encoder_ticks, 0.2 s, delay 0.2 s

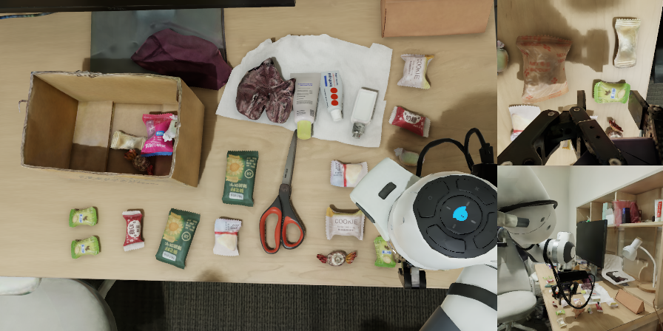R joints -78 58 80 -134 -70 118 -33, 482 22 76, -2 0 -100, -99 13 2, 48. Camera 469 132 868, 19 12 -97, -14 -98 -15
1159,2706,2959,524,1248,3390,1669,48

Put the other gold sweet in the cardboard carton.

1068,2701,2967,454,1211,3417,1639,48
